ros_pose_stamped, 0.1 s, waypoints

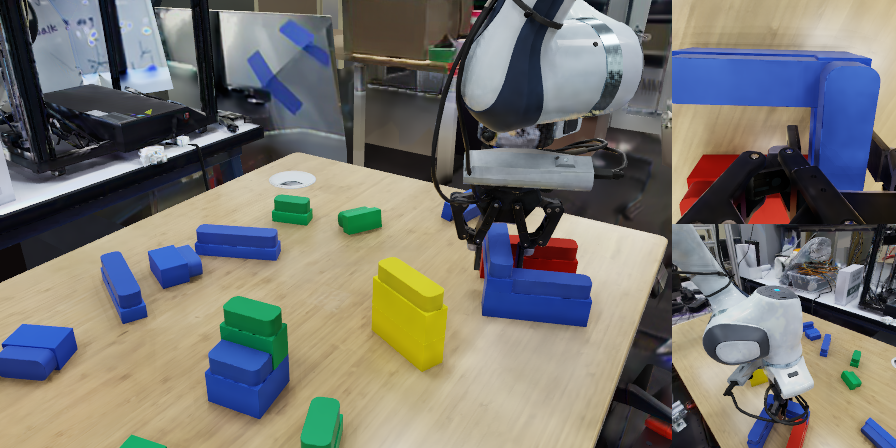R 360 -160 49, 0 0 -100, 83 55 0, 48. Camera 44 475 432, 63 -64 -44, -72 -70 0
pose: {position: {x: 0.3605, y: -0.1596, z: 0.0488}, orientation: {x: -0.474, y: -0.881, z: 0.001, w: 0.001}}
gripper: {position: 0.0478}

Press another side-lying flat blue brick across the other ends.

pose: {position: {x: 0.3674, y: -0.1667, z: 0.0888}, orientation: {x: -0.469, y: -0.883, z: 0.002, w: 0.003}}
gripper: {position: 0.0577}
